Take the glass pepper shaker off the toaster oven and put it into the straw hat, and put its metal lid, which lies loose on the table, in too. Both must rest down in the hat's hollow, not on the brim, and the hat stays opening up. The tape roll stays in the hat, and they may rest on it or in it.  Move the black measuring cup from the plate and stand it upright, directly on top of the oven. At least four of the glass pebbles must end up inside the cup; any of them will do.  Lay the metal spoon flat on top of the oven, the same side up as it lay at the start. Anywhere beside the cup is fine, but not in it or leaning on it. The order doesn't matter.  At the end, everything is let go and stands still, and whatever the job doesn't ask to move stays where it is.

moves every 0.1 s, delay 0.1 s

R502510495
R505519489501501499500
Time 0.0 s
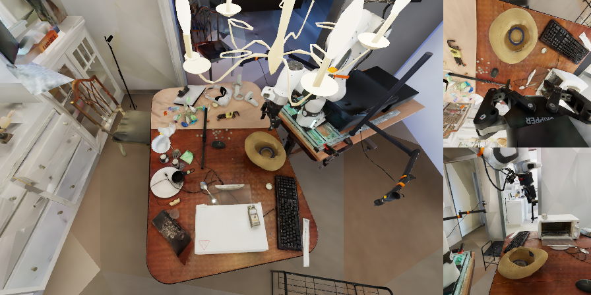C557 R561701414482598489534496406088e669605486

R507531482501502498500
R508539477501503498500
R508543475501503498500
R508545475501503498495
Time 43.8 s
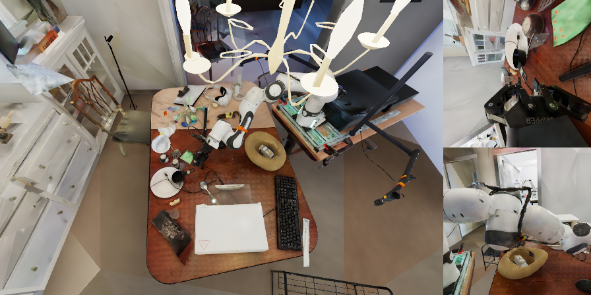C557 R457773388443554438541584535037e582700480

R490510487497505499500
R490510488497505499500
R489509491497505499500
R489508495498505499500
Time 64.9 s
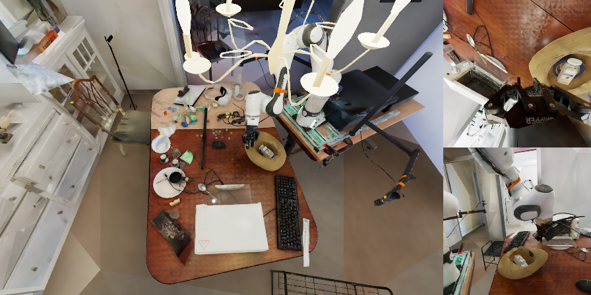C557 R549753412500585448579532553040e611626508

R537510532504498493509
R538515533504498492509
R542518534504497491507
R534515528504498493500
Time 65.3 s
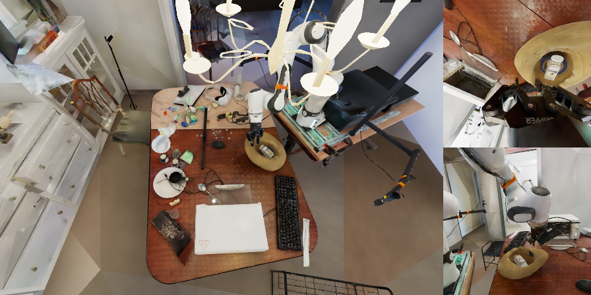C557 R559756419508585449580525555049e616625514

R532517526503498493505
R530518524503498493505e505501510
R529519523503498493500
R525519522502498494500
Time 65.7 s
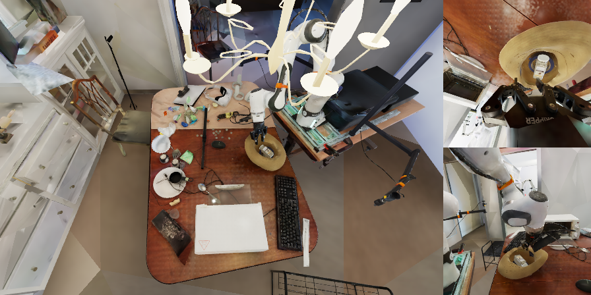C557 R567760425515585450580519557054e617625517

R522517520502498495500
R516513515502498497500
R514512514502498497500
R513511513502498497500
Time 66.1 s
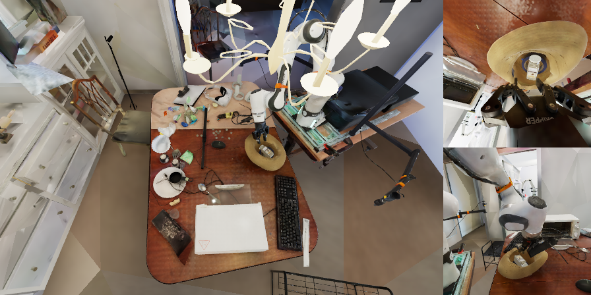C557 R572763429520584450581515557054e617626518

R513512514502498497500
R513512514502498498500
R513512513502498498500
R513512513502498498500
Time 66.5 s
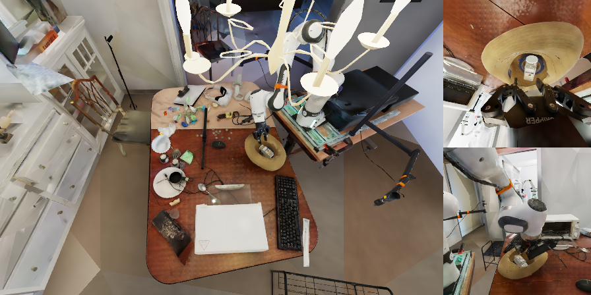C557 R574765430522584450581513558054e617627519

R512511512502498498500
R510509511502498498500
R508507509502498499500
R506506508
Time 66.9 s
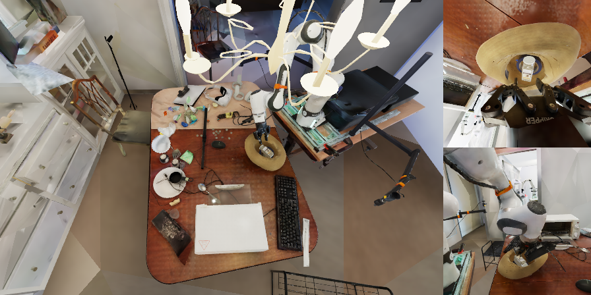C557 R575766431523583450581512558054e617628520

R506506508503498499500
R506506508503499499500
R505505507
R503503505
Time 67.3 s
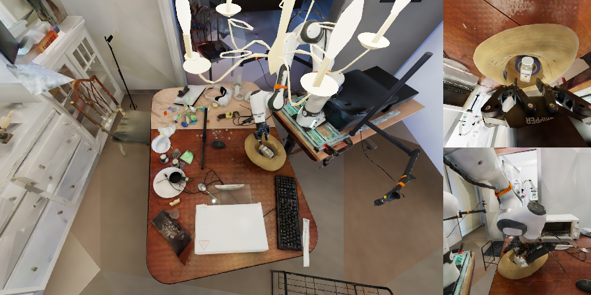C557 R576767432524584451580512559054e617628520

R502501503
hold
hold
hold
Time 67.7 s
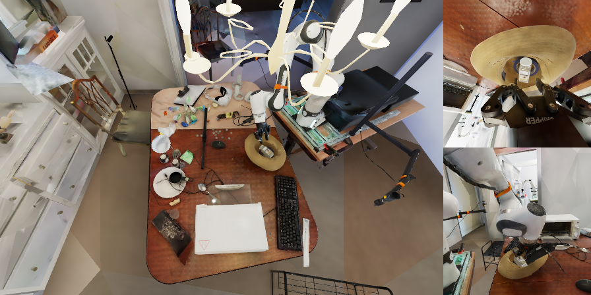C557 R577768433525584452580511559054e617628521

hold
R502507498
R503515496
R504524493501499500500
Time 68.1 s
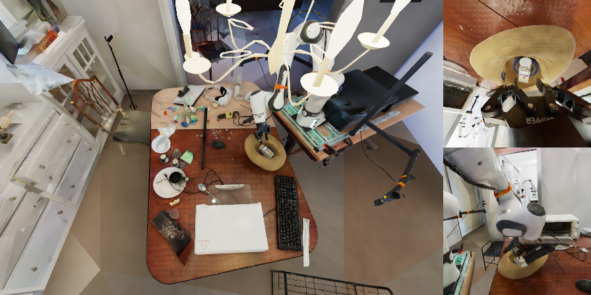C557 R577768433525584452580510559054e616628520

R503529490
R500522489
R498521487499501500500
R496519488
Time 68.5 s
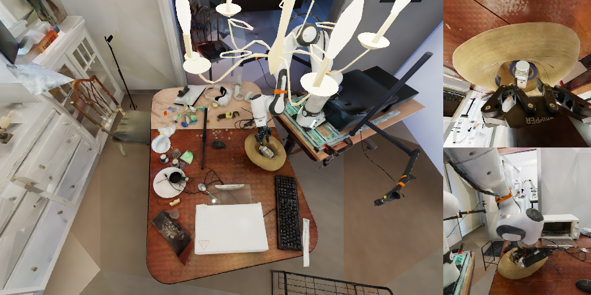C557 R580776432527585455579507561054e611631517

R496519489
R496518489
R497516489
R497514490497501500500
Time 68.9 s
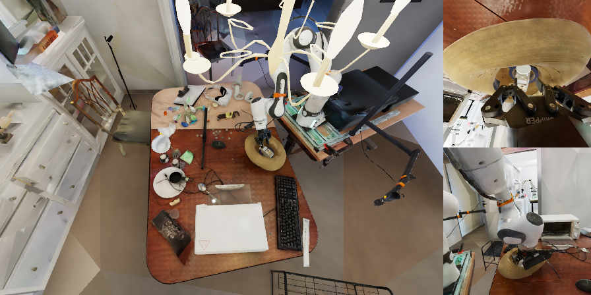C557 R581780431527586456579507561054e607633515

R496511491
R496511491
R496512491
R497513491
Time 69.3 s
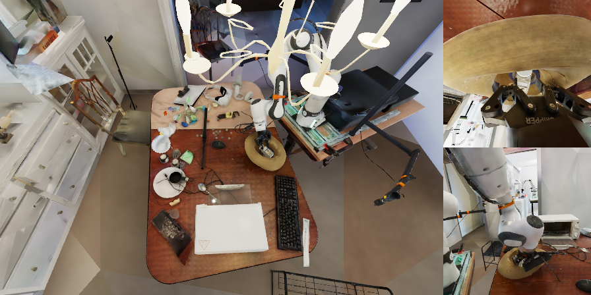C557 R580782430527585455579507561054e605635515

R499511492
R500509493
R499507493
R498506494
